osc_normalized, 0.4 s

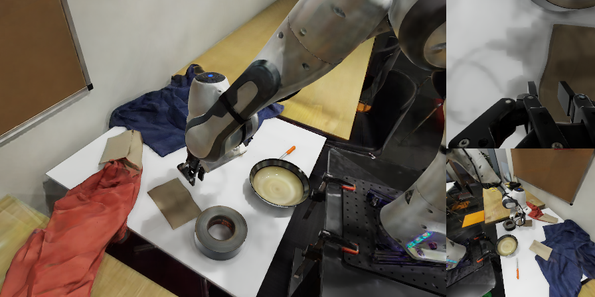R 590 17 84, 5 5 -100, 51 86 7, 30. Camera 409 520 731, 15 -71 -69, -95 -29 9

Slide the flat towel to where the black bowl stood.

[0.036, 0.030, -0.077, -0.028, 0.018, -0.051, 0.32]
